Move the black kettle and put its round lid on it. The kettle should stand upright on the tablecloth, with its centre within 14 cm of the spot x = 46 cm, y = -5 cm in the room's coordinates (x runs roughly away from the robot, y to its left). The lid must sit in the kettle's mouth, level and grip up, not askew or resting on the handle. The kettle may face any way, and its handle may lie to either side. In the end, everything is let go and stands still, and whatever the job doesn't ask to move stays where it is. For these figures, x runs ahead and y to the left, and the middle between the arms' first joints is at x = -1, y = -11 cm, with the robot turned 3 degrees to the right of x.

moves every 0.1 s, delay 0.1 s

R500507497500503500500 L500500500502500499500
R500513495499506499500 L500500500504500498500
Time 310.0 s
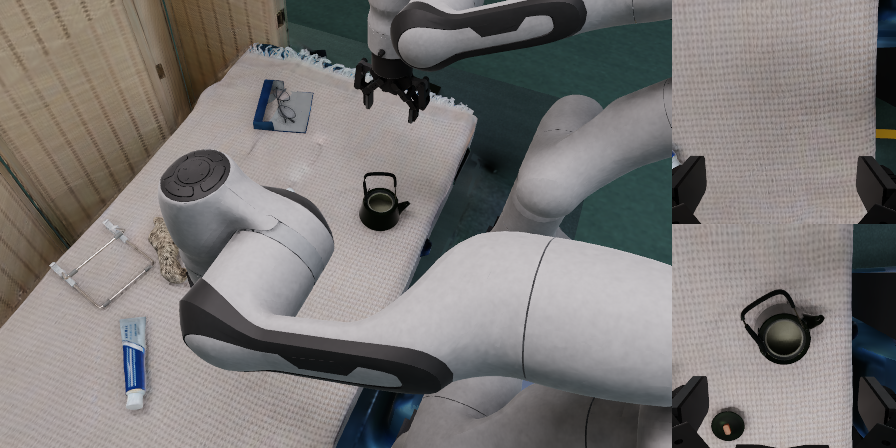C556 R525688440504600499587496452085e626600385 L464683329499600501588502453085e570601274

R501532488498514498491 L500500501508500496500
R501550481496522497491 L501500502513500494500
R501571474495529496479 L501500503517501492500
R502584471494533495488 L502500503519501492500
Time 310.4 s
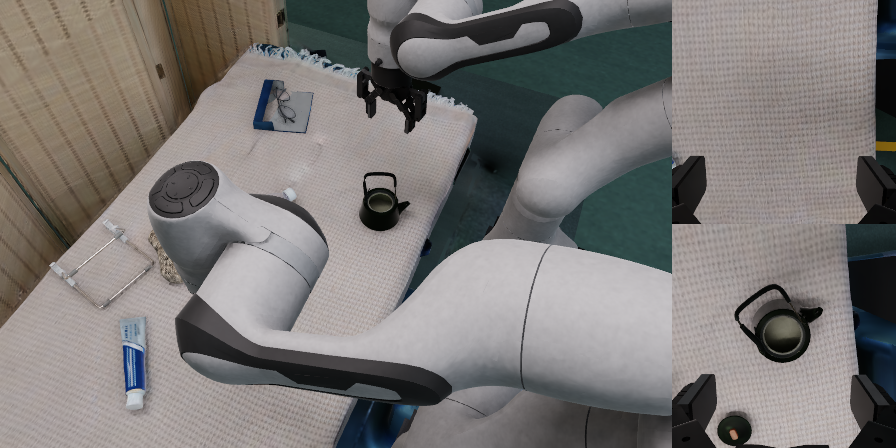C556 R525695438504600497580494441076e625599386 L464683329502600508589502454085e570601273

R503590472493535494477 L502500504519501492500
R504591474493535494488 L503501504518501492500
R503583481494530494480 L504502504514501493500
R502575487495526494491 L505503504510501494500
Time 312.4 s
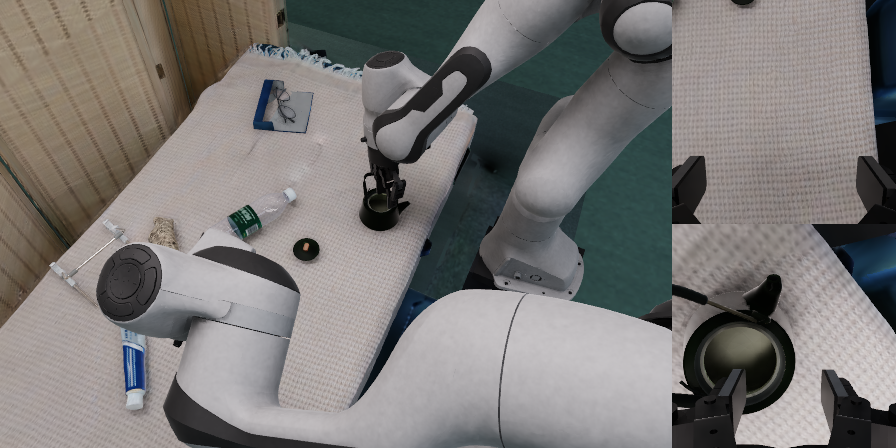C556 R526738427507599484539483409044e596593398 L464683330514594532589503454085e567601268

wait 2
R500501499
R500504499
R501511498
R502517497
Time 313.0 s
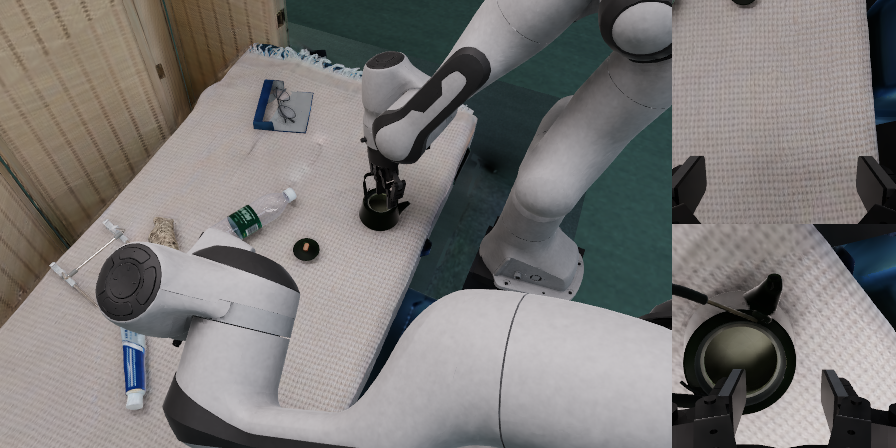C556 R526738427506599485538483409044e594593399 L464683330513594532589503454085e567601268

R503524495
R504528494
R504529493
R503527493
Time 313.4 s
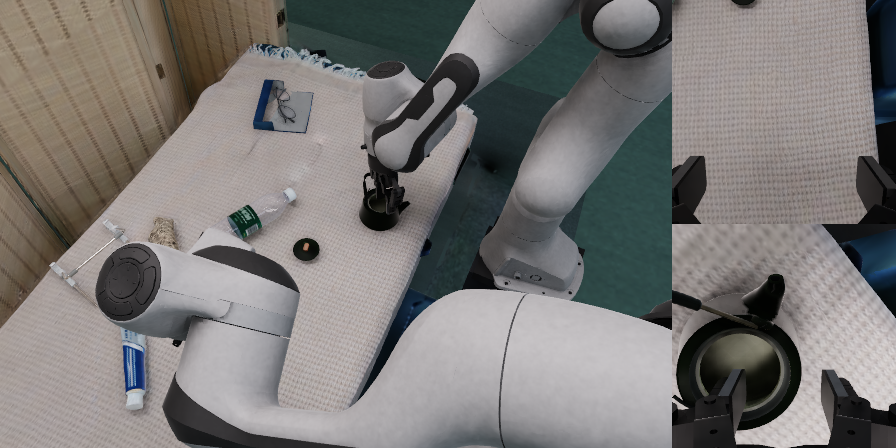C556 R526744426506599485536484408044e589593402 L464683330513594532589503454085e567601268

R503522493499497500500
R502516494499497500500
R501509496499496500494
R500503497499496500494
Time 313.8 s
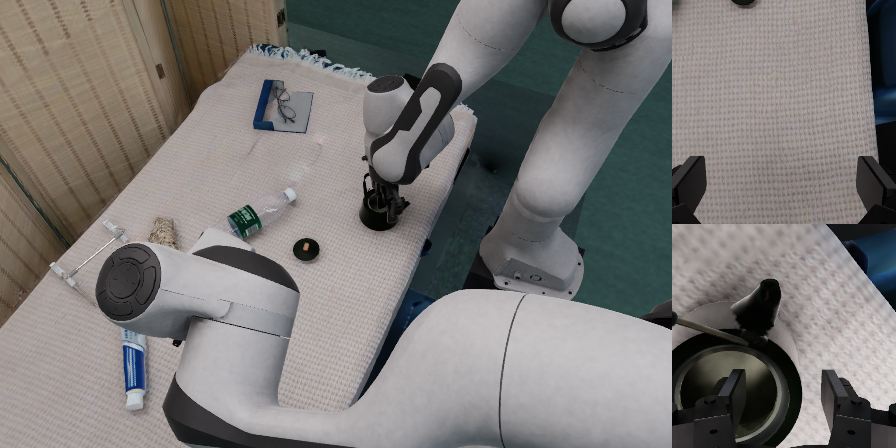C556 R527750425507599484536483408044e582594406 L464683330513594532589503454085e567601268

R498500497499496501488
R497499498499497501493
R497499498499497501488
R497499498499497501493
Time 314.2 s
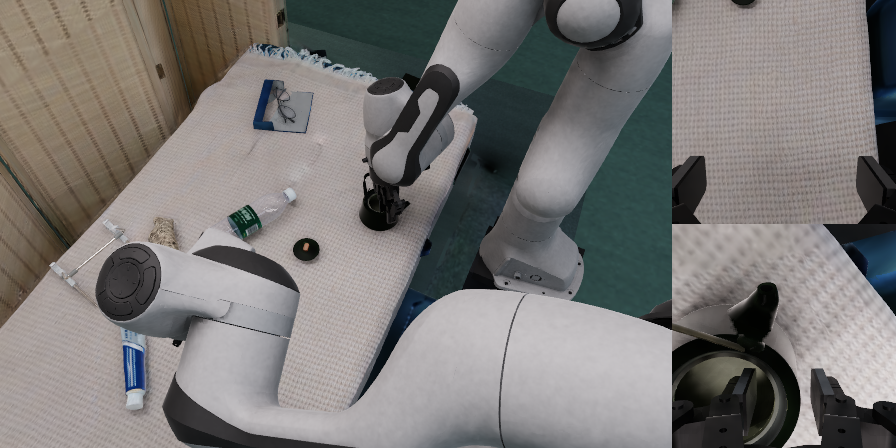C556 R528751425508598484536482408032e581594406 L464683330513594532589503454085e567601268

R497499498500497501488
R498499499500498501493
R499499501500499501474
R500499502500500500480
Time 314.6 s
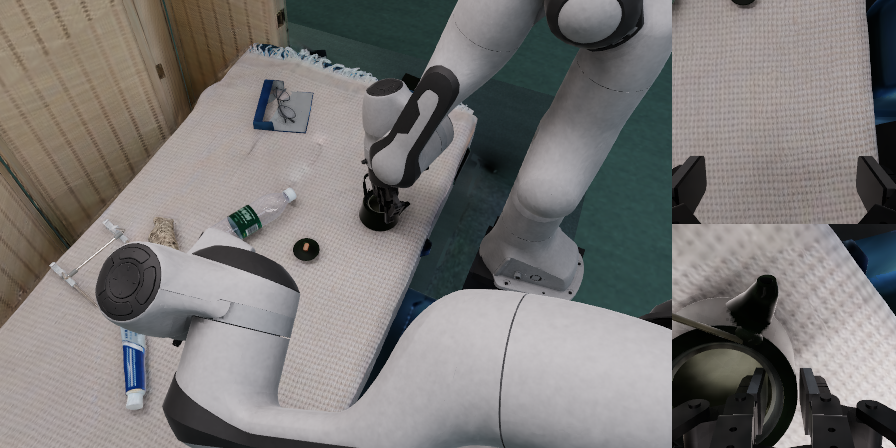C556 R527751424507598484539483409020e581594406 L464683330513594532589503454085e567601268

R500499502500500500481
R500500500500500500485
R500500500500500500485
R500500500500500500485
hold
R500496500
R500493500
R500484500
R500475500
R498465498
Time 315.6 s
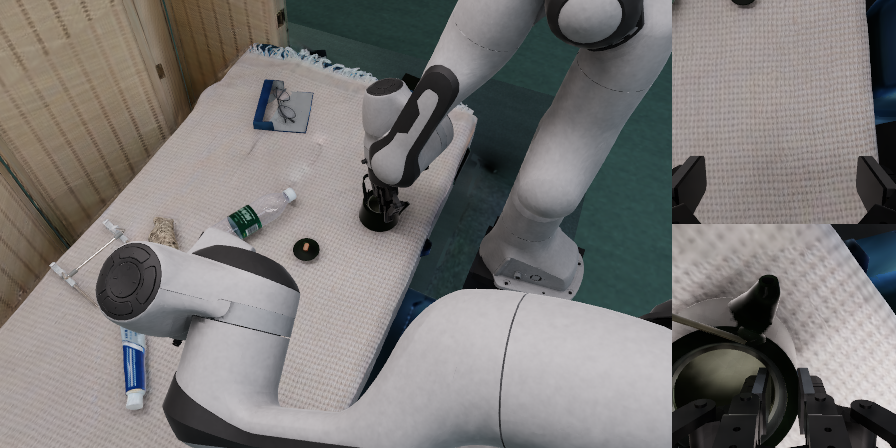C556 R527750424507598484539482410015e582594405 L464683330513594532588503453085e567601268

R496459498
R492460494
R490465490
R491475488503501499490
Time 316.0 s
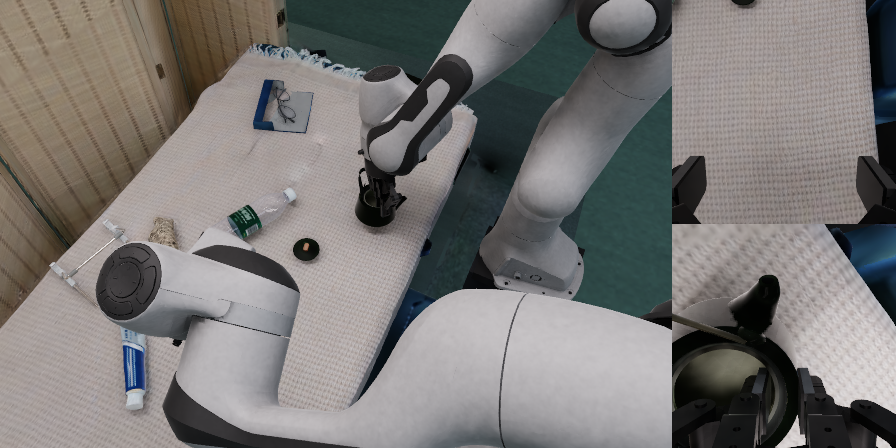C556 R524742422506598481540481411015e589593402 L464683330513594532588503453085e567601268

R492484488503501498490
R497491493503501498490
R500494497503502497490
R502494500503502497490
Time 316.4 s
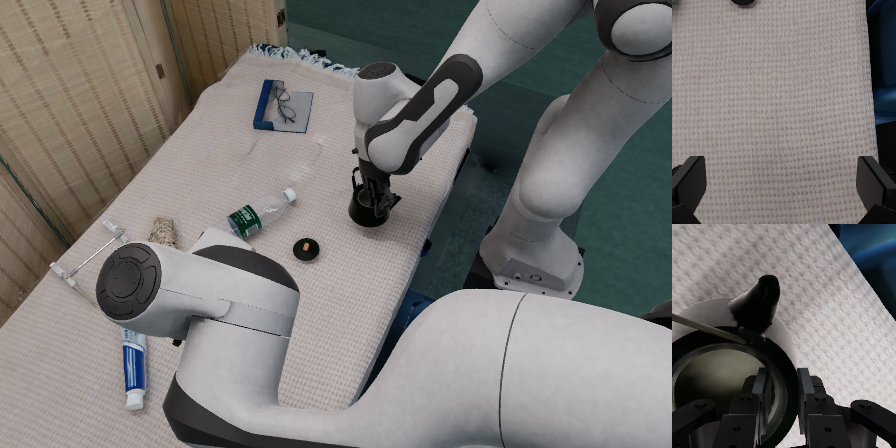C556 R521739419505598482541482411015e593593399 L464683330513594532588503453085e567601268

R503494501502502497490
R503494501502502498490
R503494502502502498490
R502495502503502498490
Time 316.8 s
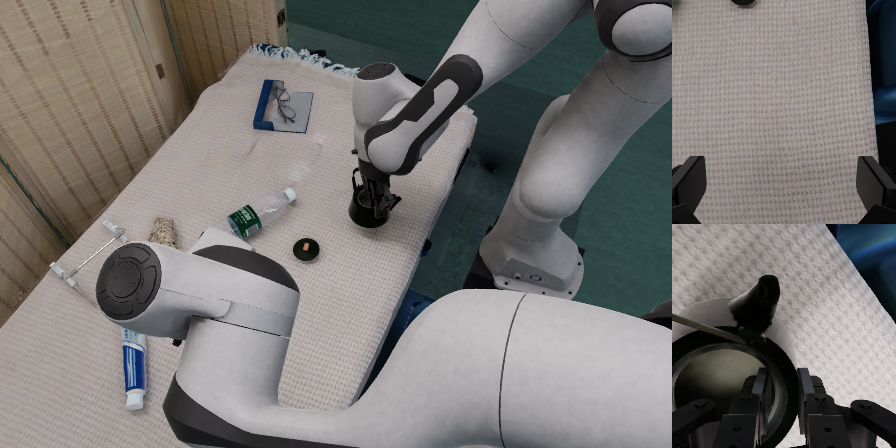C556 R521739418506598482541481411015e593593399 L464683330513594532588503454085e567601268

R502495502503501498490
R502496503
R502497503
R502499504
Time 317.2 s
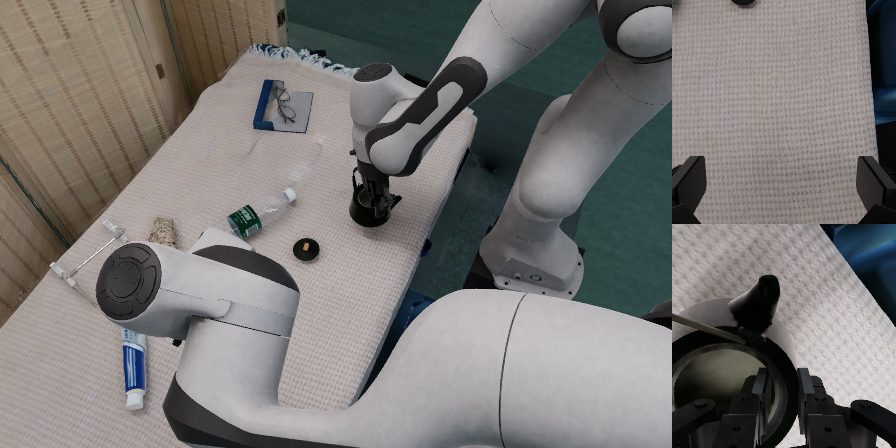C556 R521737418507598484539483410015e594593398 L464683330513594532588503454085e567601268

R502500503
R502501501
R502502499
R501502499
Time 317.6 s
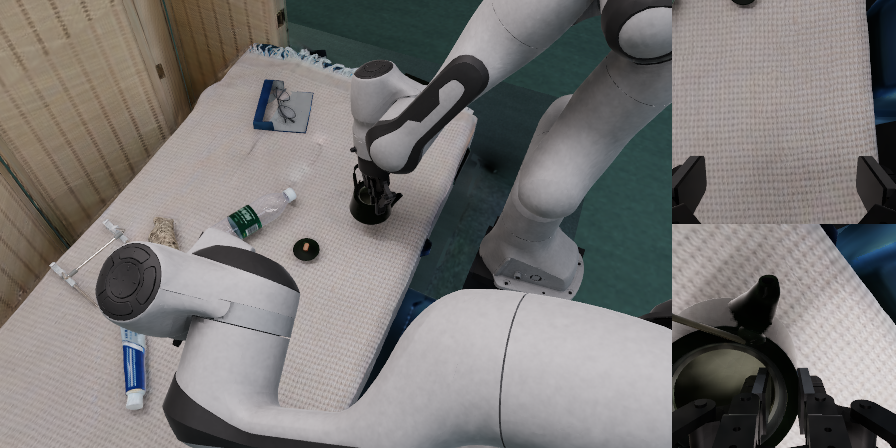C556 R521737419507599485539483409015e594593398 L464683330513594532589503454085e567601268

R501502499
R501502499
R501502499
R501502499
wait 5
R495500496
R490500492
R478500481
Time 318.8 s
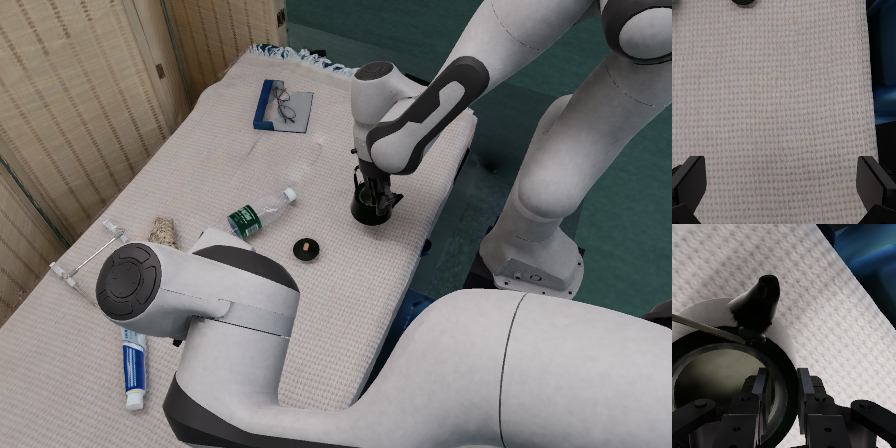C556 R521737419508599485540483410015e594593398 L464683330513594532589503454085e567601268

R465500471
R448501457
R436502447
R426504438497502500490
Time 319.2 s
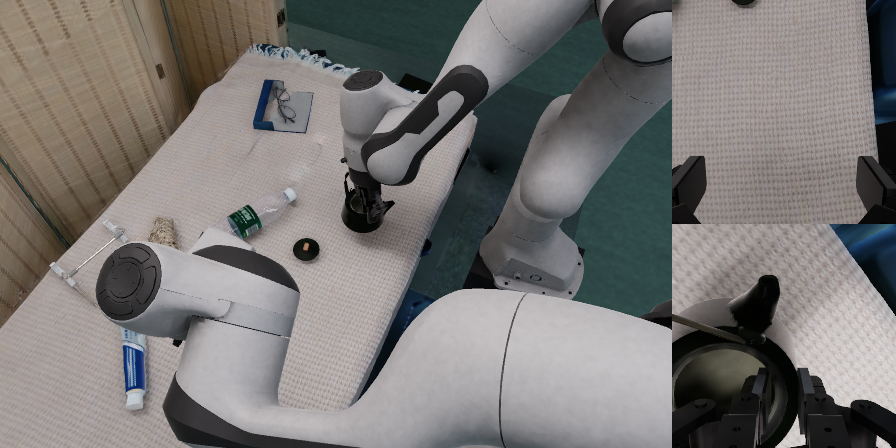C556 R514736411507599487541485410015e591593397 L464683330513594532589503454085e567601268

R420506433496502500490
R417508432496502499490
R416509434497502499490
R419513438497502499490
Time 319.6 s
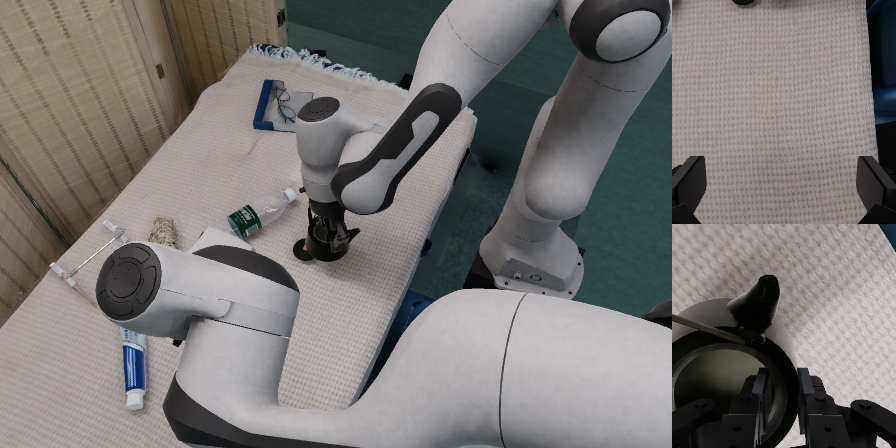C556 R494735392506599487541485410015e578595399 L464683330513594532589503454085e567601268

R423516441497502499490
R433523450498502498490
R441528457498502498490
R456532469498502498490
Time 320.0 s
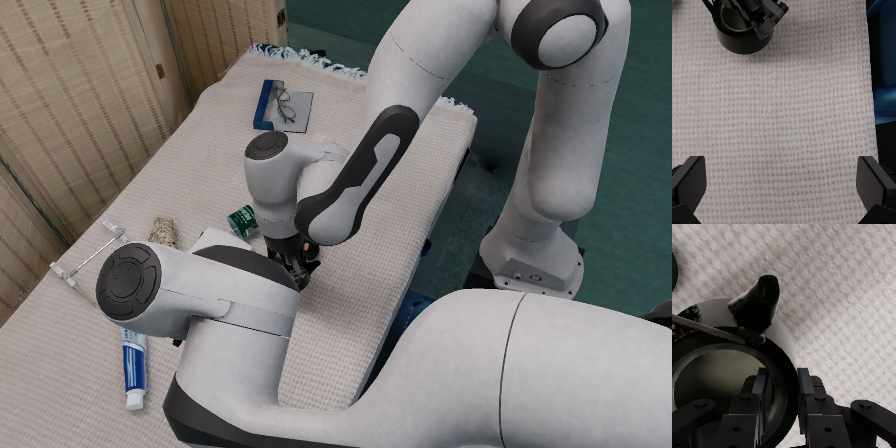C556 R474737374505599485541485410015e560601401 L464683330513594532589503454085e567601268

R466534481
R477532493
R483528500
R487522502
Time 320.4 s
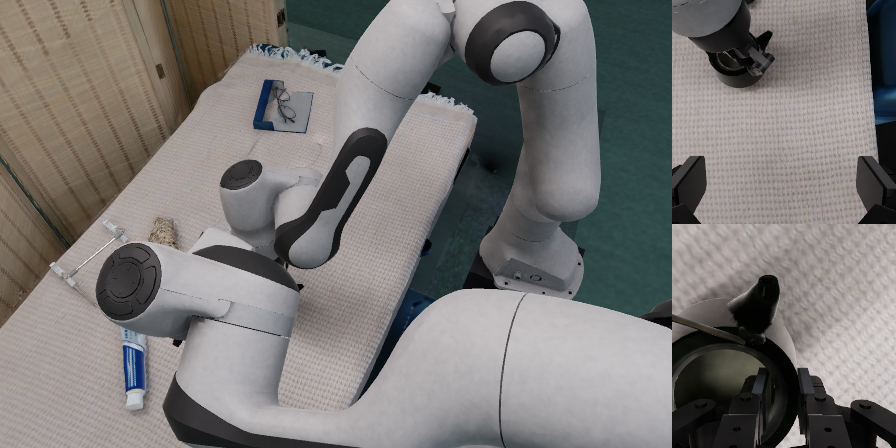C556 R467746367507598483540482410015e548608402 L464683330513594532589503454085e567601268

R489516502
R490510501
R490507501
R490505501
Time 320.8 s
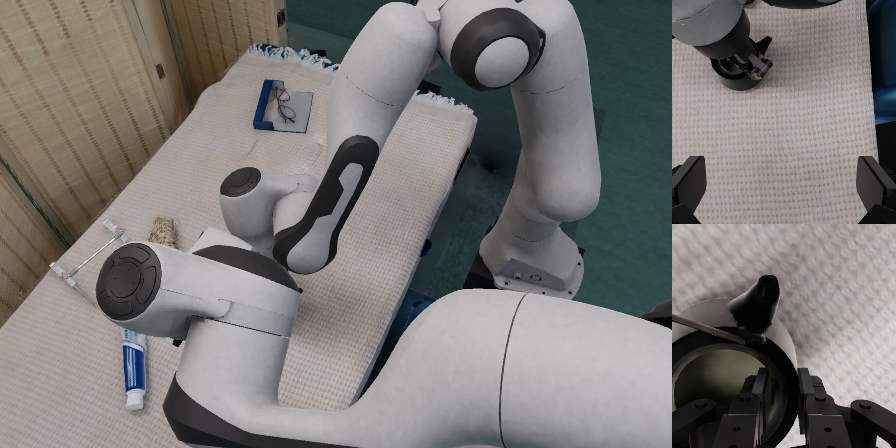C556 R466750367508598483540482410015e545610402 L464683330513594532589503454085e567601268

R490504502
R491504502
R491505503
R492505502
R494504501
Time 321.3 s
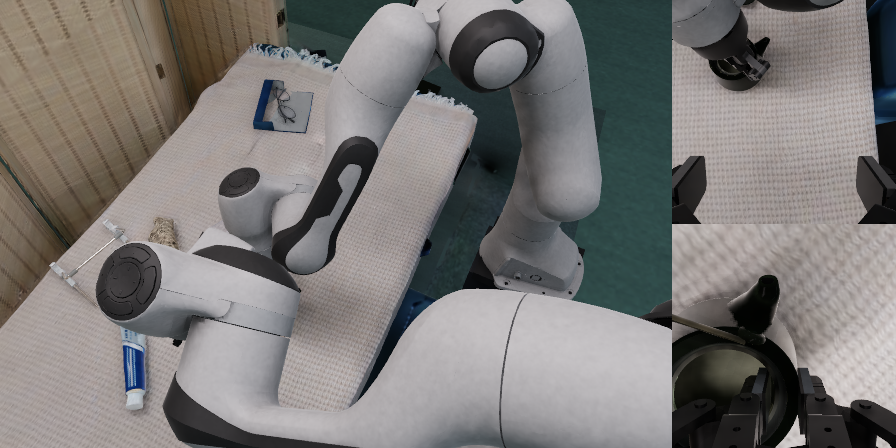C556 R465751368507598484539483410015e545611402 L464683330513594532589503454085e567601268

R497503500
hold
hold
hold
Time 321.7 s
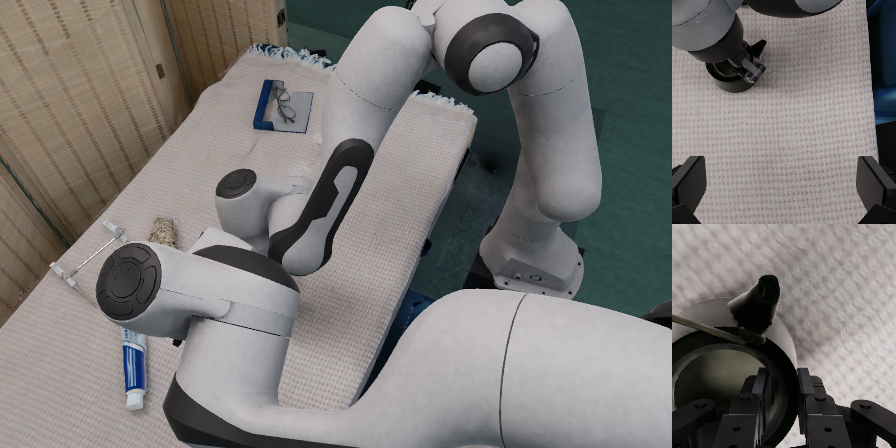C556 R464751367507598484539483410016e544612402 L464683330513594532589503454085e567601268

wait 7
R501500500500500499529
R501500500500500499529
R501499500500500499529
R501499500500500500520
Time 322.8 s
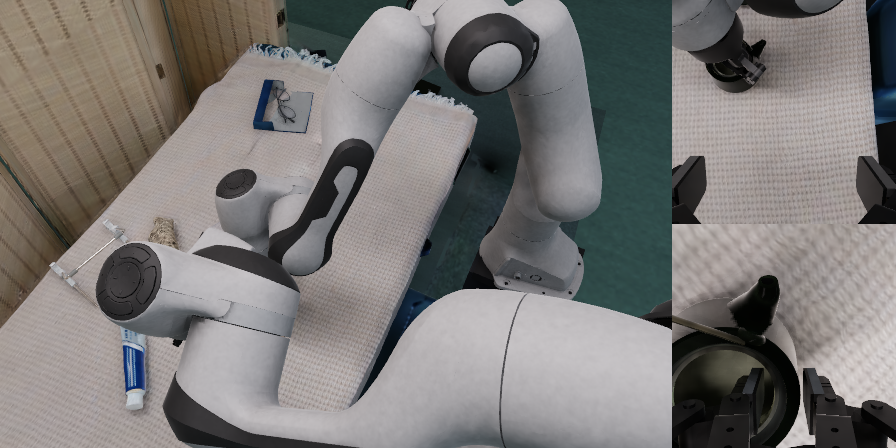C556 R464751367507598484539482410030e544612402 L464683330513594532589503454085e567601268

R500489502500500500509
R499480503
R499466505
R499454507
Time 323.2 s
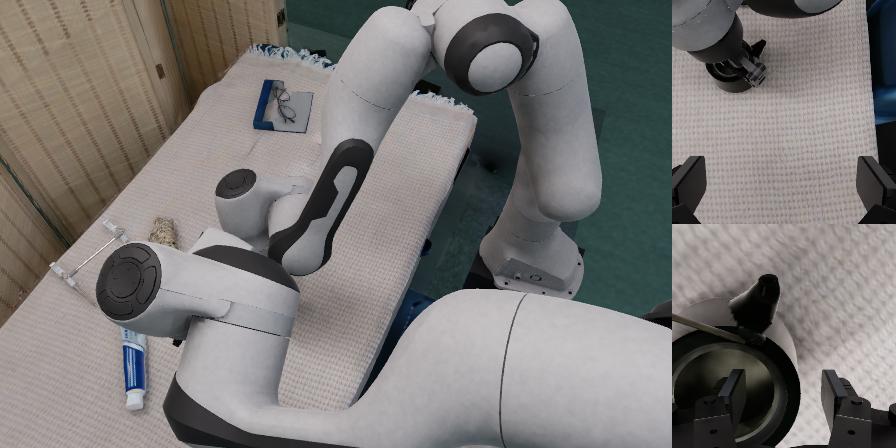C556 R463751368506598484539483410044e544611402 L464683330513594532589503454085e567601268

R503450515501495500500
R508451522501491500500
R518464536502478502500
R528477548503468503500
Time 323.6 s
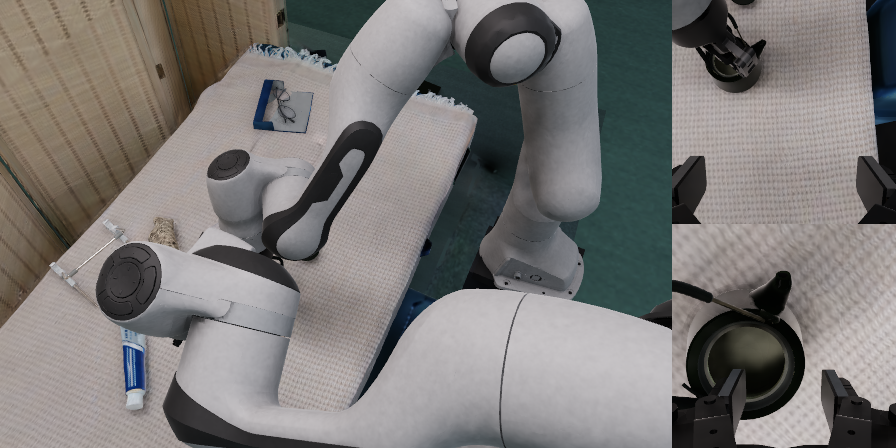C556 R462739371506599486544485411044e550607402 L464683330513594532589503454085e567601268

R539489562504458505511
R547494571505452505511
R547502571506452506517
R545507567506453508508
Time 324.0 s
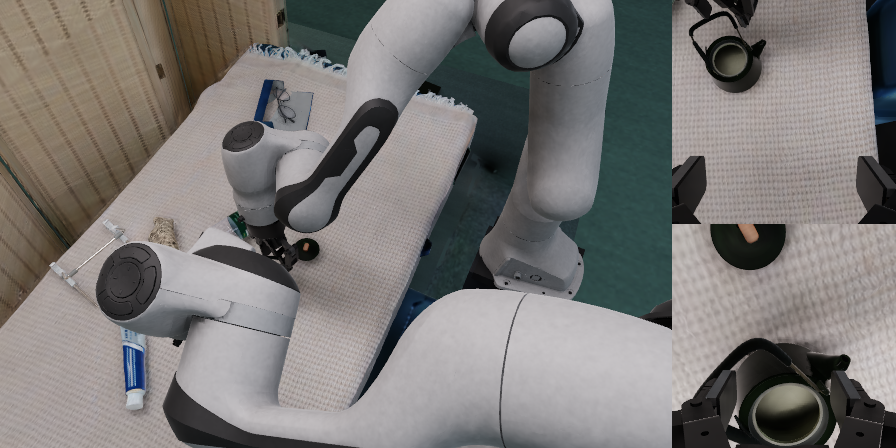C556 R469737389506600493576491436055e557603405 L464683330513594532589503454085e567601268

R538517552505462507514
R533525539504469505508
R523529523502480503508
R514532511501488502500
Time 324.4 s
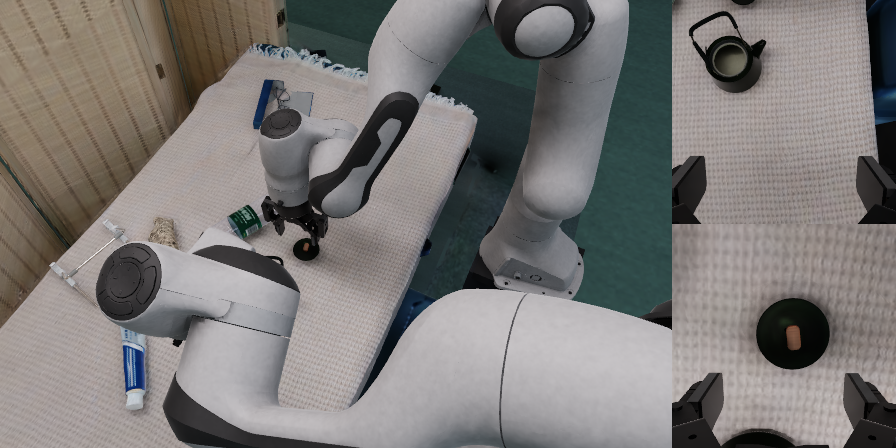C556 R478743405501600500594499467069e561601407 L464683330513594532589503454085e567601268

R507531504500494501500
R503530502499496500500
R502524501
R500517501
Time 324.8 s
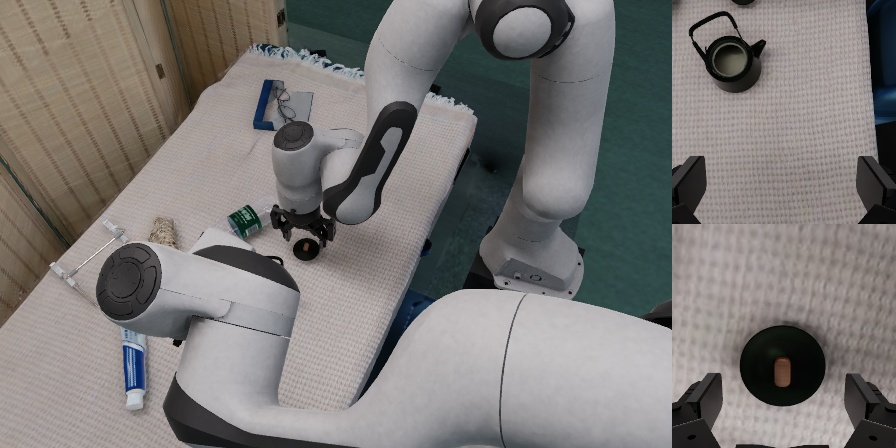C556 R481753406501600500597499474070e557603410 L464683330513594532589503454085e567601268

R498509501
R497503501
R496500501
R496499501
